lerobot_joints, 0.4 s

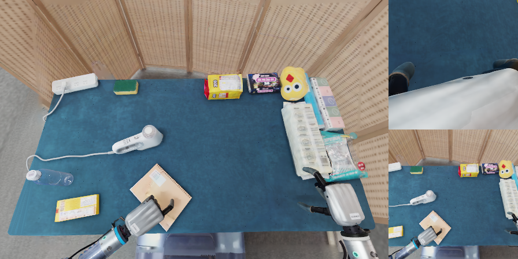R joints 5 -72 0 -80 -93 88 6, 305 -380 151, 40 51 -76, 91 -12 40, 102, tips 13 60 148, 11 155 151, -5 80 82, -21 79 76, -36 78 70. L joints -25 -96 12 -82 108 71 51, 226 112 34, 22 -25 -94, 52 -79 33, 94, tips -8 65 145, -2 153 153, 12 74 84, 26 81 77, 40 82 66. Camera 269 -17 749, 36 1 -93, 2 -100 0
{"right_j1.pos": 4.7, "right_j2.pos": -72.1, "right_j3.pos": 0.0, "right_j4.pos": -80.2, "right_j5.pos": -93.1, "right_j6.pos": 87.9, "right_j7.pos": 5.6, "right_grip.pos": 100, "right_thumb_x.pos": 12.5, "right_thumb_y.pos": 60.4, "right_thumb_z.pos": 147.8, "right_index_x.pos": 10.8, "right_index_y.pos": 155.3, "right_index_z.pos": 150.9, "right_middle_x.pos": -5.4, "right_middle_y.pos": 79.7, "right_middle_z.pos": 82.2, "right_ring_x.pos": -21.4, "right_ring_y.pos": 78.5, "right_ring_z.pos": 76.1, "right_little_x.pos": -36.0, "right_little_y.pos": 78.3, "right_little_z.pos": 70.4, "left_j1.pos": -24.6, "left_j2.pos": -96.1, "left_j3.pos": 11.8, "left_j4.pos": -81.9, "left_j5.pos": 108.4, "left_j6.pos": 70.9, "left_j7.pos": 51.1, "left_grip.pos": 93, "left_thumb_x.pos": -8.4, "left_thumb_y.pos": 65.4, "left_thumb_z.pos": 144.6, "left_index_x.pos": -2.0, "left_index_y.pos": 153.3, "left_index_z.pos": 152.8, "left_middle_x.pos": 11.9, "left_middle_y.pos": 74.4, "left_middle_z.pos": 83.8, "left_ring_x.pos": 25.8, "left_ring_y.pos": 81.0, "left_ring_z.pos": 76.7, "left_little_x.pos": 40.4, "left_little_y.pos": 82.3, "left_little_z.pos": 66.1}

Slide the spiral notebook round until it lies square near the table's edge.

{"right_j1.pos": 4.7, "right_j2.pos": -72.1, "right_j3.pos": 0.0, "right_j4.pos": -80.2, "right_j5.pos": -93.1, "right_j6.pos": 87.9, "right_j7.pos": 5.6, "right_grip.pos": 99, "right_thumb_x.pos": 12.5, "right_thumb_y.pos": 60.3, "right_thumb_z.pos": 147.8, "right_index_x.pos": 10.8, "right_index_y.pos": 155.3, "right_index_z.pos": 150.9, "right_middle_x.pos": -5.4, "right_middle_y.pos": 79.7, "right_middle_z.pos": 82.2, "right_ring_x.pos": -21.4, "right_ring_y.pos": 78.5, "right_ring_z.pos": 76.1, "right_little_x.pos": -36.0, "right_little_y.pos": 78.3, "right_little_z.pos": 70.3, "left_j1.pos": -29.9, "left_j2.pos": -100.5, "left_j3.pos": 6.9, "left_j4.pos": -85.7, "left_j5.pos": 103.2, "left_j6.pos": 62.3, "left_j7.pos": 58.2, "left_grip.pos": 99, "left_thumb_x.pos": -8.4, "left_thumb_y.pos": 65.4, "left_thumb_z.pos": 144.6, "left_index_x.pos": -1.7, "left_index_y.pos": 152.5, "left_index_z.pos": 152.9, "left_middle_x.pos": 11.9, "left_middle_y.pos": 74.4, "left_middle_z.pos": 83.8, "left_ring_x.pos": 25.8, "left_ring_y.pos": 81.0, "left_ring_z.pos": 76.7, "left_little_x.pos": 40.4, "left_little_y.pos": 82.3, "left_little_z.pos": 66.1}
